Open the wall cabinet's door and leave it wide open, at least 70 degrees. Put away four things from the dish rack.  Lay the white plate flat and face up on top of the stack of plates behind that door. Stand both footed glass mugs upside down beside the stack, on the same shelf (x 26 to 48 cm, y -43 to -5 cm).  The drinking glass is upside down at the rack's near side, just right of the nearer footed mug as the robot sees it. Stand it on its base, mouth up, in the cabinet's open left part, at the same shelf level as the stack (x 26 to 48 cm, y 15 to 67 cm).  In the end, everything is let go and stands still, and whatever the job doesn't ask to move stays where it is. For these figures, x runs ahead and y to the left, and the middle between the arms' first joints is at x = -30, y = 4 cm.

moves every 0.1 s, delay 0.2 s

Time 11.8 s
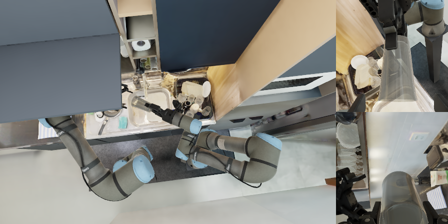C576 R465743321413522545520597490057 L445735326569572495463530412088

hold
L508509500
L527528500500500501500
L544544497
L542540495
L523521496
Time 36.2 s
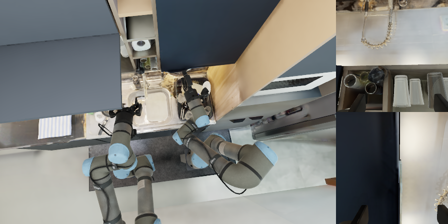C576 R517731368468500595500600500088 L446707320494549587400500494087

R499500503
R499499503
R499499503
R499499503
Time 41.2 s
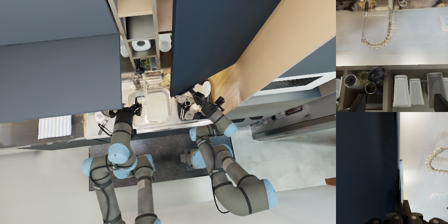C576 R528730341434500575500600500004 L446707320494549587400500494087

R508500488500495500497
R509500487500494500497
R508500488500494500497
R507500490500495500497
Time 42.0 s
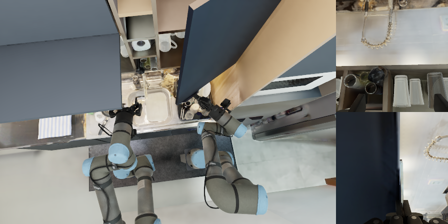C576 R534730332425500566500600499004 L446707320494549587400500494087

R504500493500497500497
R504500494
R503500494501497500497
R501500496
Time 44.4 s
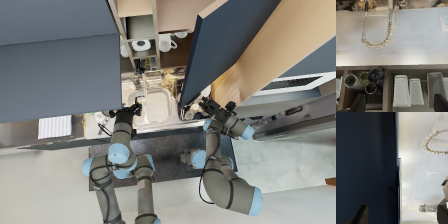C576 R540731327421500562500600499088 L446707320494549587400500494087

hold
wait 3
R499485498505500499500
R495447489517501496500
R489393468533503493500
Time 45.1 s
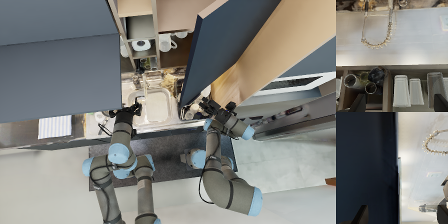C576 R540730326421500562500600501088 L446707320494549587400500494087

R481345431547504491500
R486390443534502494500
R482382410538502496500
R478371364546502497500
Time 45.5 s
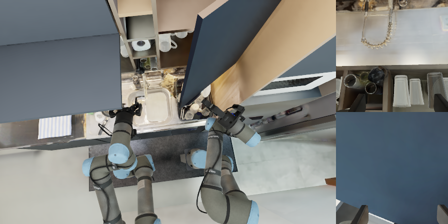C576 R536691312423481560509591540088 L446707320494549587400500494087

R480387376541502498500
R483415360538500499500
R486430338539499501500
R488441356534499501500
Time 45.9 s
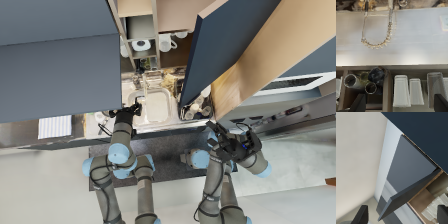C576 R529650269423455545513559580088 L446707320494549587400500494087

R494470388525499501500
R497485424517499501500
R498488436514499501500
R500498486
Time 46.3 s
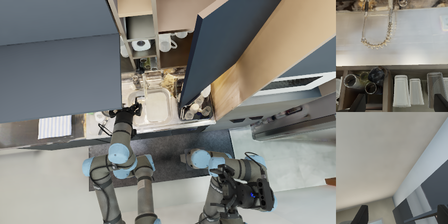C576 R525631216423440521511521597088 L446707320494549587400500494087

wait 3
L505500504500502500500
L519501516498510501500
L541501533496521502500
L563503547495532503500
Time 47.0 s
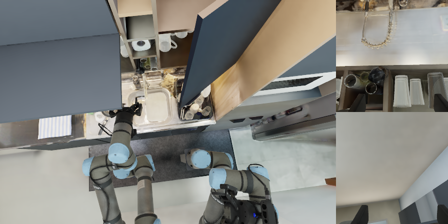C576 R525631213423439519510518598088 L447707321496549587400500496087

L583506554495540503500
L598510554496545502500
L608514549498547500500
L611518541500547498500
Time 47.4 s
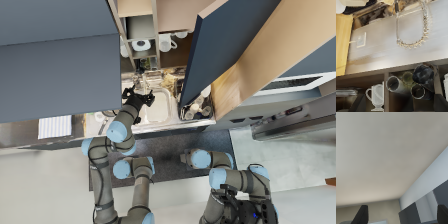C576 R525631213423439519510518598088 L476709341535555576410497543087

L609522531501545496500
L600523521502541495500
L587522512502535494500
L566517505503526494500
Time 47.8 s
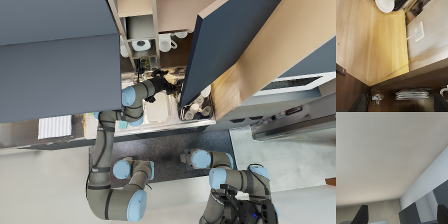C576 R525631213423439519510518598088 L511716353569553549443499582087

L541511502502516495500
L518505500501507498500
L505501500
hold
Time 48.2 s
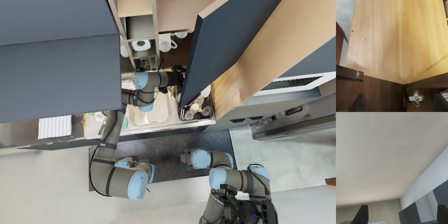C576 R525631213423439519510518598088 L533722355584547526470500595087

hold
hold
L506500499500500500460
L512500498500499501460
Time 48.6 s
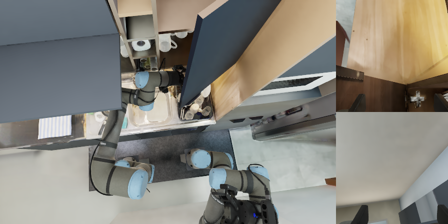C576 R525631213423439519510518598088 L534722355584547525471500596087

L516500498499499501460
L517500498499498501460
L516500498500499501473
L516500498500498501484
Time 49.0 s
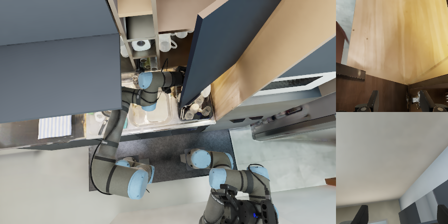C576 R525631213423439519510518598088 L538722355584548526470500595052

L516500498
L515501498
L515501498500499501500
L515500498
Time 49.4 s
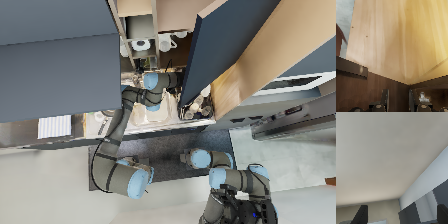C576 R525631213423439519510518598088 L544722354583549528468500595030

L516500498499498502500
L516500498
L516500498
L516500498500499501500
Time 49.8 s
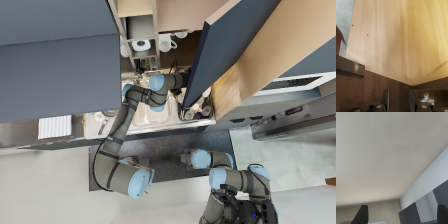C576 R525631213423439519510518598088 L550722353581551529467500594030

L516500498500498501500
L515501498
L515501499499498501500
L515500499
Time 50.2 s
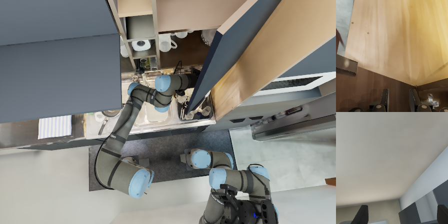C576 R525631213423439519510518598088 L555722353580551530465500594030

L516500498
L516501498499499501500
L516500498
L516500498499498501500
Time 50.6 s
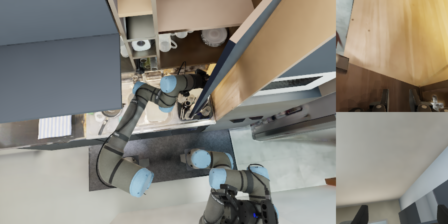C576 R525631213423439519510518598088 L561723352579553531464500593030

L516501498
L515501498500498501500
L515500498
L515500498500499501500
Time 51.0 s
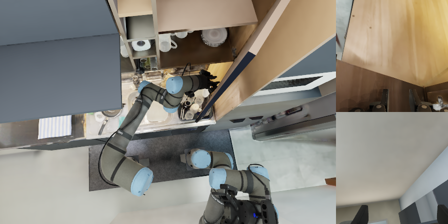C576 R525631213423439519510518598088 L566723351578554532462501592030

L516500498499499501500
L516501498
L517501497499498501500
L517501498
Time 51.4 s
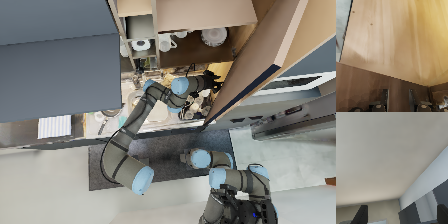C576 R525631213423439519510518598088 L572723351577555533461500592030

L517500498500498502500
L514500498
L514500497
L515501498499499501500
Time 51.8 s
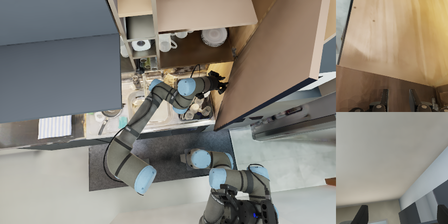C576 R525631213423439519510518598088 L578723350575556534459500591030

L516501498
L515501498499498501500
L513501498
L513500499
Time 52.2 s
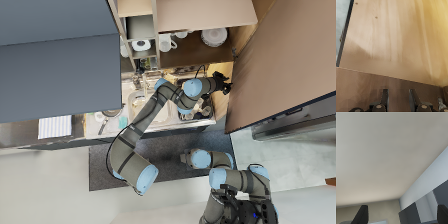C576 R525631213423439519510518598088 L584723349574557535457500590030

L511501499500499501500
L510500499
L509501498
L508501499499499501500
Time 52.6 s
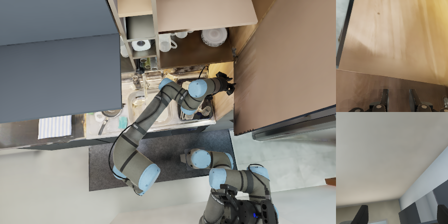C576 R525631213423439519510518598088 L588723349573558536456500590030

L508501499
L502501499
L498501499
L495502499
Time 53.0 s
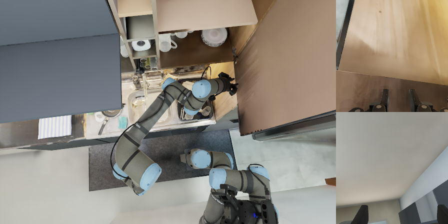C576 R525631213423439519510518598088 L591723348572559536455500589030

L494500500
L495500500
L495499500
L496499499
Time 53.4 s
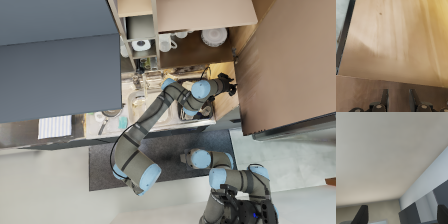C576 R525631213423439519510518598088 L589724348572559536455500589030

L495500499
L496500500
L496500500
L496499500
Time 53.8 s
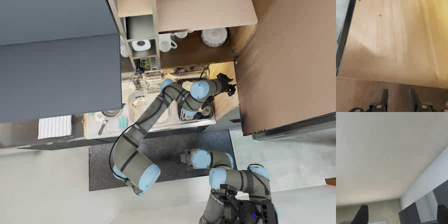C576 R525631213423439519510518598088 L588725348572559536455500589030

L496499500
L496499500
L496500499
L496500499
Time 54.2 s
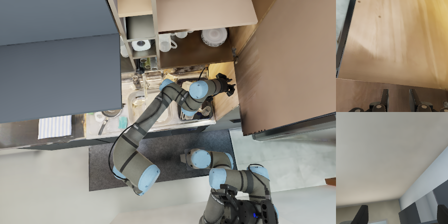C576 R525631213423439519510518598088 L587725348572559536455500589030

L496500500
L496499500
L497499500
L498499500
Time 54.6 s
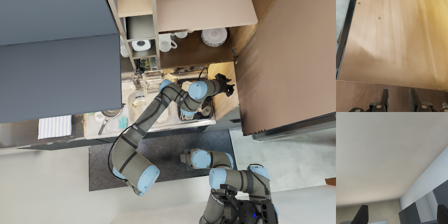C576 R525631213423439519510518598088 L586725348572559536455500589030

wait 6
L503512507498498500500
L510547527494493501500
L517598552488485502500
L519647570482478502500
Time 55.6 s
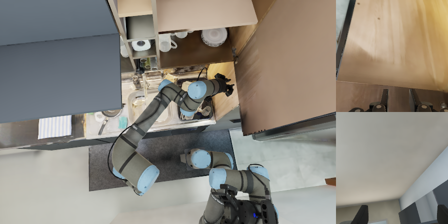C576 R525631213423439519510518598088 L586727349572559537454501589030

L512607547487484501500
L507623545487482502500
L501650543486478502500
L500633536487481502500
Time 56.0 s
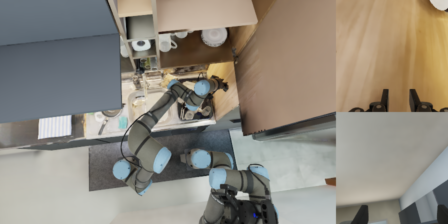C576 R525631213423439519510518598088 L592770370562567541435515574030

L492627524488481502500
L486628518489480502500
L488611515491483501500
L488582506494488501500
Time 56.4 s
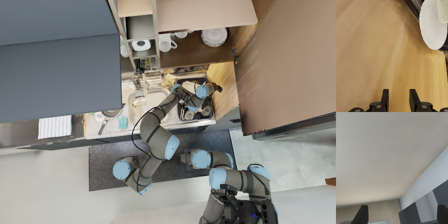C576 R525631213423439519510518598088 L590825383547577543416524549030

L490555502496492501500
L491546501496493501500
L498512500
L500503500
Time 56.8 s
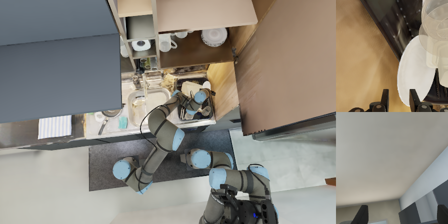C576 R525631213423439519510518598088 L586849384541580544411526537030

L500502500
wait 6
L502506501500501500500
L504511503
L505515504501502501500
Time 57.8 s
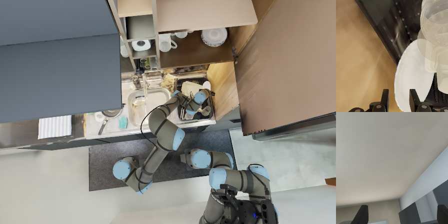C576 R525631213423439519510518598088 L586849384541580544411526537030

L503509503
L504509504
L506509505
L507512506
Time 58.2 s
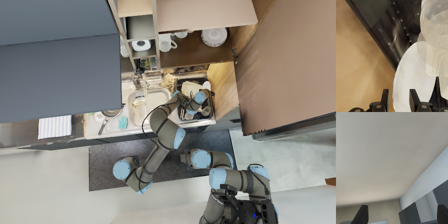C576 R525631213423439519510518598088 L587854386541580544411525538030

L506510504
L505507502
L503504500
L502501499
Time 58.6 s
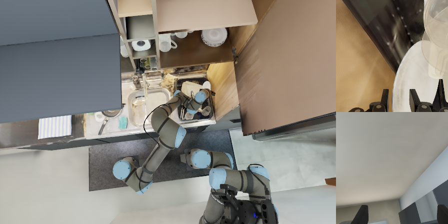C576 R525631213423439519510518598088 L589858388541580544411525538030

L501500499500500500470
L501500499500500500470
L501500499500500500471
L501500499500500500486
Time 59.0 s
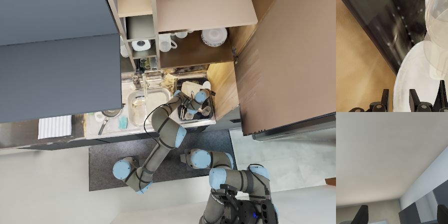C576 R525631213423439519510518598088 L589858388541580544411525538014

L501500499500500500486
L501500499500500500486
hold
hold
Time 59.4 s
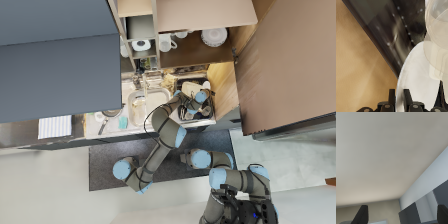C576 R525631213423439519510518598088 L589858388541580544411525538014

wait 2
L502494500500499501490
L503489500501497502490
L503486500501496502490
L498483502503493499490
L494483503503490497490
L491482502504489495490
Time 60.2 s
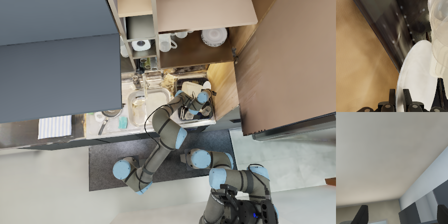C576 R525631213423439519510518598088 L590856387538580546409523535013

L491483501502490495489
L493485501502494496490
L495484502501496499493
L497482502501498501494
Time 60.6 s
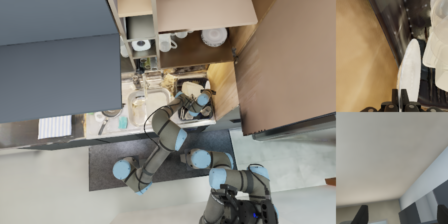C576 R525631213423439519510518598088 L587851388536577553407527524006

L497480501501498502495
L497479501501498501495
L497479502501498501495
L496480502500497501495
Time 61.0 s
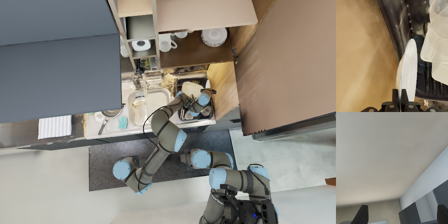C576 R525631213423439519510518598088 L587846388534577554406526522005

L497486502
L497484502501498501495
L497483502501499502495
L497478502
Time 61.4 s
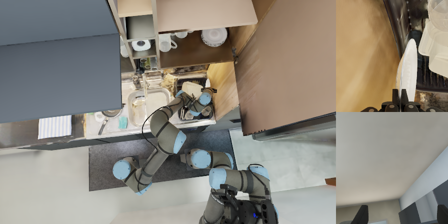C576 R525631213423439519510518598088 L586841388531578555405525519005

L497479502501499502495
L497479502
L497481502501498502495
L498486502
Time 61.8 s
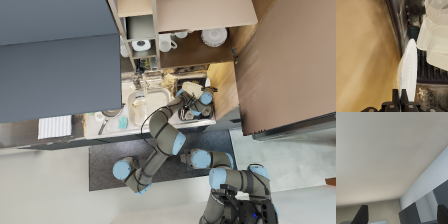C576 R525631213423439519510518598088 L585835388529578555404522518005

L499492502
L499496502
L499496502
L499496501
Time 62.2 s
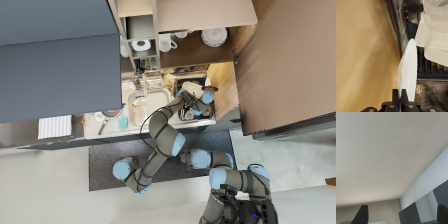C576 R525631213423439519510518598088 L585832388527578556404521517005

L499496501
L499497501
L499498501
hold
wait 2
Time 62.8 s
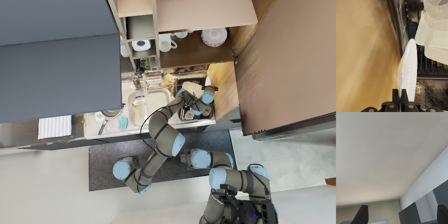C576 R525631213423439519510518598088 L585831388527578556404521517005

hold
L499497500500501500495
L499489497501503502495
L498476494503506505495
L498463490505509508495
L497451486507512510495
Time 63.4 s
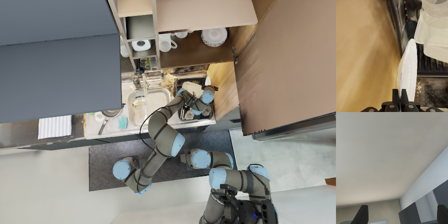C576 R525631213423439519510518598088 L584829388527578556404519519005

L494440481508514512495
L491432477509516514495
L488425472510518516495
L485421469510519518495
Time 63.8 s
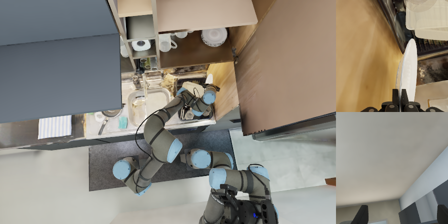C576 R525631213423439519510518598088 L582810382525576559406504535005

L480418464511520519495
L476416460512521520495
L472417456512522521495
L468419453512522522495
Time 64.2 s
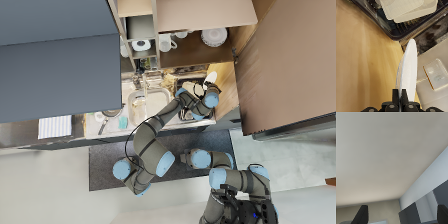C576 R525631213423439519510518598088 L574777369523573564422474557005

L464423451512522522495
L461427450512522522495
L459433450511521522495
L458439450510519521495
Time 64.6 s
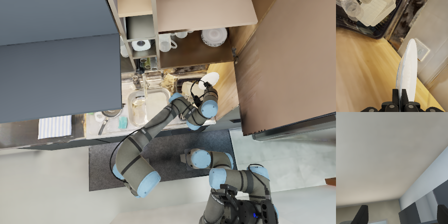C576 R525631213423439519510518598088 L561748352521569569452446569005

L458445451510518520495
L459452454510517519495
L461459458509516518495
L465467463507513516495
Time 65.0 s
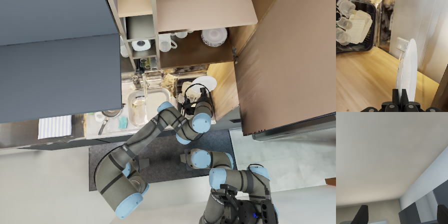C576 R525631213423439519510518598088 L545727334520565573485428568005

L470473468506511514495
L475480474505509511495
L481485481504507508495
L489492489502504505495
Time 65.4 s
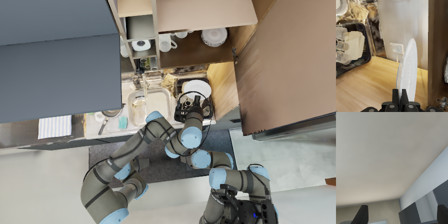C576 R525631213423439519510518598088 L533716321519563575509422562005

L496497495501502502495
hold
hold
hold
